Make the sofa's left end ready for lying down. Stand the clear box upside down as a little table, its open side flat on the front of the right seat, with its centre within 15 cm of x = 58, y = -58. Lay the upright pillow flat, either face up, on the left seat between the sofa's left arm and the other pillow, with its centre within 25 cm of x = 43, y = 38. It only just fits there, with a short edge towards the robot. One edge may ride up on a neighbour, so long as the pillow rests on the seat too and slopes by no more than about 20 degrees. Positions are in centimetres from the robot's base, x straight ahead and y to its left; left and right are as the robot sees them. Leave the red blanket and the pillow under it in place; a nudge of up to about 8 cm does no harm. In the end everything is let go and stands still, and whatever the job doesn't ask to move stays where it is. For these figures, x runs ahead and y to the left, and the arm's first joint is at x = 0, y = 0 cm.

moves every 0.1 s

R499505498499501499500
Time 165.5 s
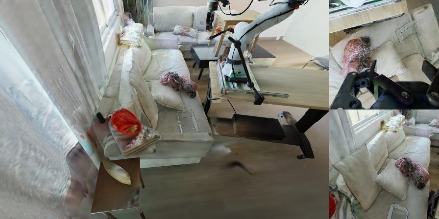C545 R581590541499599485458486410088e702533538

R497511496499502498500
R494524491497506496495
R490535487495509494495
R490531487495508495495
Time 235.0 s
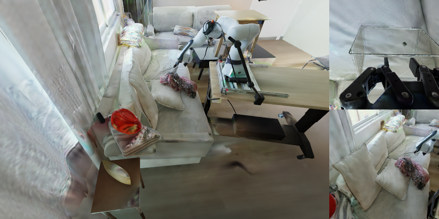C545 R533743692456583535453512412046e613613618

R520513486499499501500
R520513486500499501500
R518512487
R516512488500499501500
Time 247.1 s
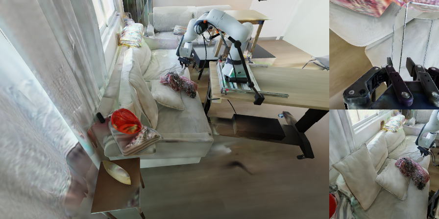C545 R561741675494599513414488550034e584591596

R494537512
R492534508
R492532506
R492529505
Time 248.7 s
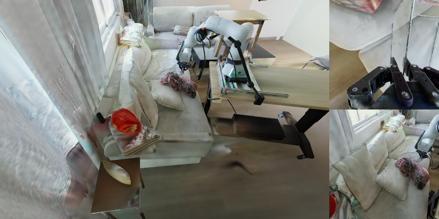C545 R559756679491599514414485550015e588607599

R500512500499501499480
R500511500499501499490
R499509499
R500509498
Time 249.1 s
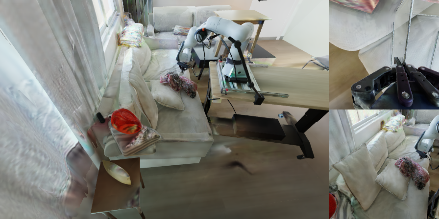C545 R558757680491599514415485551005e588608600

R501508497
R501508497
R501507497
R501507497
R502507497
R502507497
R502507497
R502507497
R502507497
R502507497
R502507497
R502507497
R502507497
R502505497
R503502497
R503495498
R504488498
R505476499
R506464499
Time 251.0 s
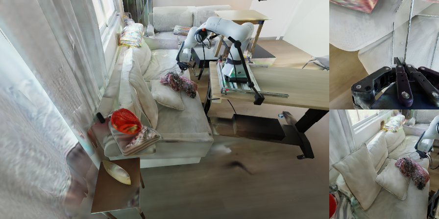C545 R558757680491599514415485551005e589609600

R508448498
R508435495
R508425488
R508419481
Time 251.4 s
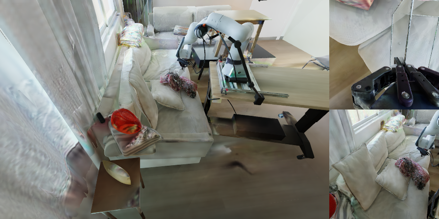C545 R558745682491598515416484551004e587597600

R509416472
R509434472e499425485
R510433468
R511431462
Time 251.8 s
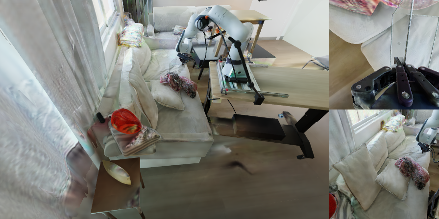C545 R558731679491599514415485551004e586583597

R510425457499498498496
R509437464
R507434459500498498496
R507433453499498497496
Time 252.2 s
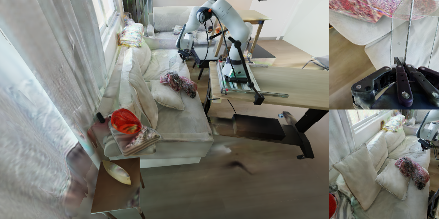C545 R558715670492599513414486549004e586566590

R507429445499498496496
R507441454499499497496
R505439448498499498496
R506440443497498498496
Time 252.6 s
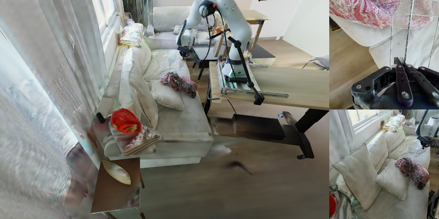C545 R556702659495599513412490547004e586554578

R506437437497498498496
R506448448
R505456447497498500496
R506463449497498500496
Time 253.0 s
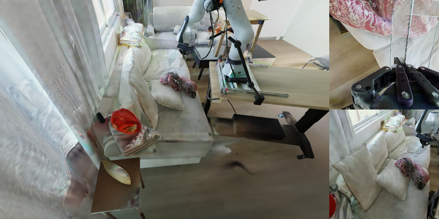C545 R555691646498599512411493544004e589544566

R507466449497497499496
R505469445497496500496
R502472441497496501496
R501474439496495501496
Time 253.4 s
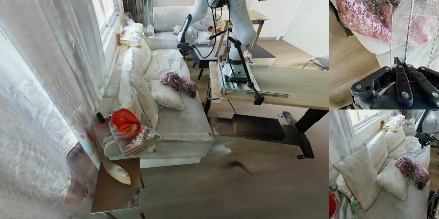C545 R554686633500599511409495540004e593538558

R503478453497497501496
R504480454497496502496
R504482453497496502496
R503483448497495502496
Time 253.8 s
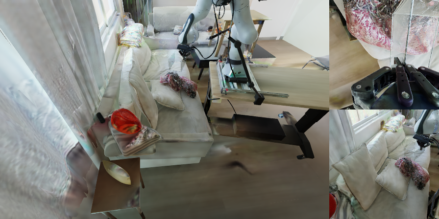C545 R553684621501600509407497536004e596534552

R502484456497496502496
R501484454497496502496
R500484453497495502496
R500484449497495502496
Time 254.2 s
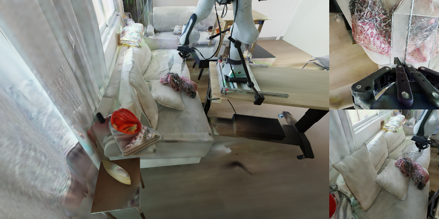C545 R551683609501600507405499531004e599531547

R501484456497496502496
R501485454497496502496
R502485452497495502496
R501485448496495502496
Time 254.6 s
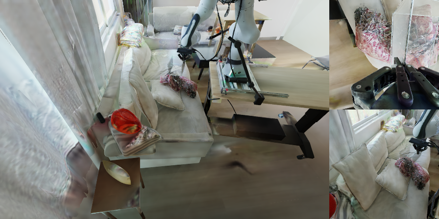C545 R550682598502600507404500527004e602529543

R502486455496496503496
R502486454496496502496
R502486453496495502496
R502486449496494502496
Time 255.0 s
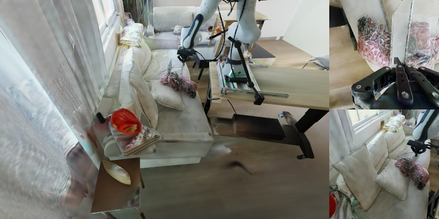C545 R548681585502600506402501521004e605527538

R503487456496496502496
R504489454496496501496
R505490453496496501496
R506491448495495501496e523487501
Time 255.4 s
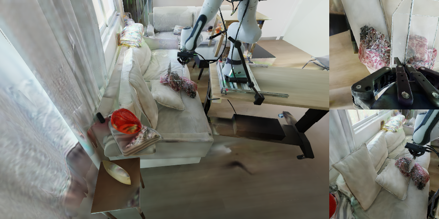C545 R547681573502600505401502515004e608526535

R506492457495496501496
R508494454495496500496
R509495452496495500496
R509497446496494500496
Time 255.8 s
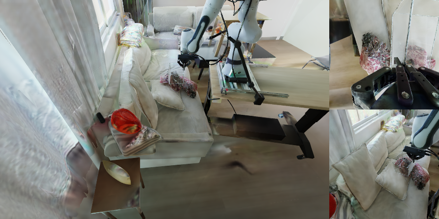C545 R547682562504600504401503510004e610526532

R509496454496496500496
R510498453497496500496
R511500454497496500496
R512502450497495499496
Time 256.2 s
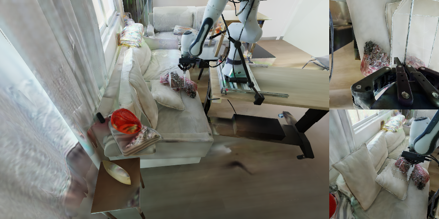C545 R548683549505600503400504505004e611526528

R512501459498496499496
R512503459498496499496
R512505458499496499496
R512507454499495498496
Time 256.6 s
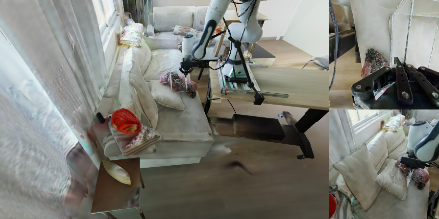C545 R550685537506600503400506500004e612526524

R510505462499496499496
R508506460499496499496
R507507458499496499496
R507508453499496499496
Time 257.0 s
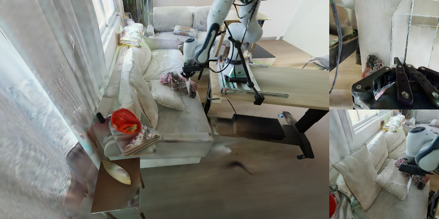C545 R552688526508600504400508494004e612528520

R506506461499497499496
R507506459499497498496e502505487
R507507458499497498496e501505487
R507507453499496498496
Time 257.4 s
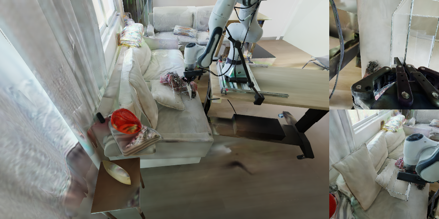C545 R554691514509599505401510490004e612530515

R505505462499496498496
R506507462499496498496
R507509461500496498496
R507511457500495498496
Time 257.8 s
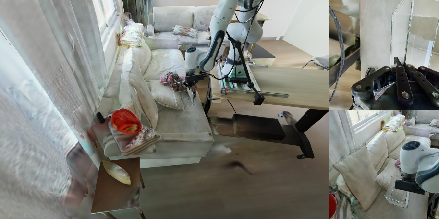C545 R556695503511599505402512485004e611534510

R508516455500496498496
R509521455500496499496
R508522462500497499496
R508527466
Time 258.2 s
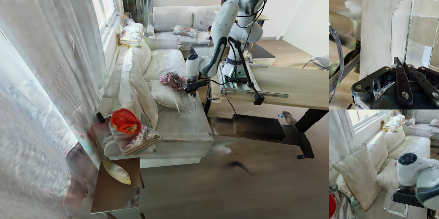C545 R558701491513599507403514480004e610539503

R506531469499499500496
R504529473
R503533474
R503536475
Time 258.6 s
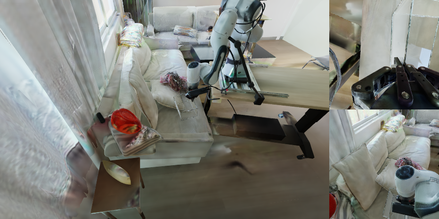C545 R561711484514599508404516479004e608547497

R502534478
R502536478
R502538478498502502496
R501534479498502502496
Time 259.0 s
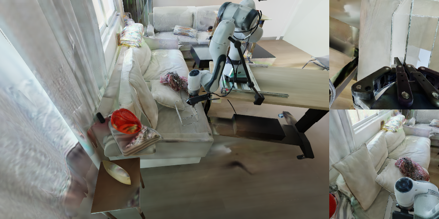C545 R564723478514599508404516479004e605557491

R500533479498502502496
R500529480498502502496
R499525481498502502496
R498518484498502502496
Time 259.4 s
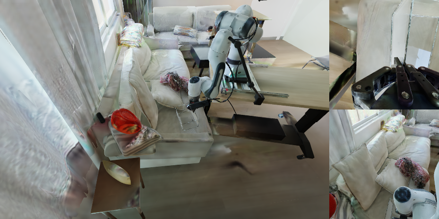C545 R565733474515599508404516479004e603566488

R498514487498501502496
R498510488498501503496
R498507489498502503496
R499505490498502503496
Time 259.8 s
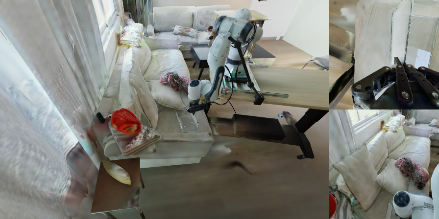C545 R565737472515599508404516479004e602570486

R499504491498502502496
R498501492498501502496
R498501492498501502496
R499501492498501502496
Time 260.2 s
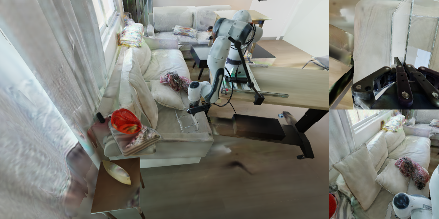C545 R566740470515599508404516479004e601573485

R499500493498502502496
R499498494498502502496
R498496495498502503496
R498495495498501503496
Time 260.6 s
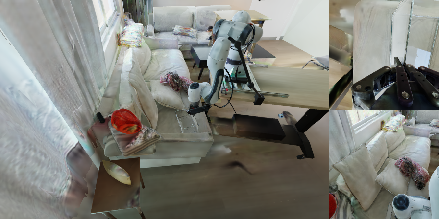C545 R566742470515599507404516479004e601575485

R498494496498501502496
R498493496
R499493497
R500494498
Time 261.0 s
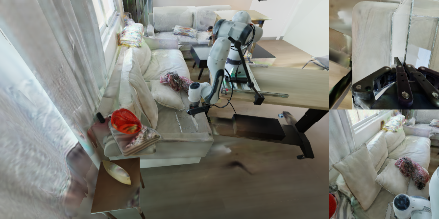C545 R565742469513599506403514480004e601575485

R501494499
R501494500
R501494501
R502495502
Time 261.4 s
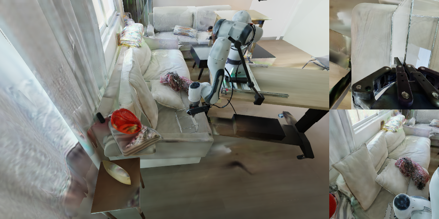C545 R565741468513599505403514480004e601574485

R503497503
R503498503
R502500502
hold
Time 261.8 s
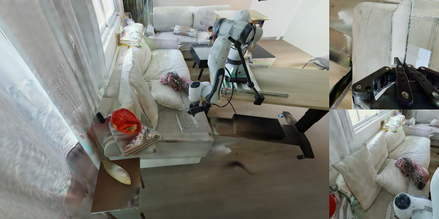C545 R565740469513599505403514479004e602573485

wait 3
R499504499
R499507499501500501496
R499507499
R499510499
R499513500
R498516500
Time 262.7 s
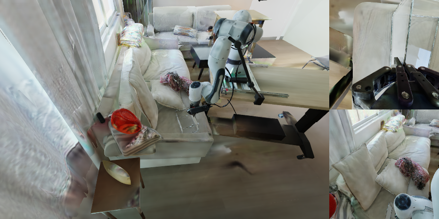C545 R566740469513599506403514479004e602573485

R498518500
R497520499501501502496
R496521498
R495521497501501503496
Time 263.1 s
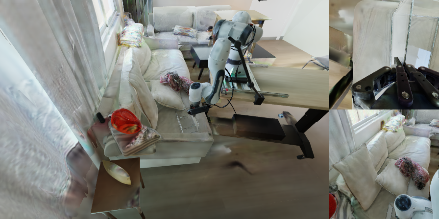C545 R567742470514599506403515479004e602575485

R494522496501501503496
R494521496501501503496
R494521496501501503496
R494522497501502503496
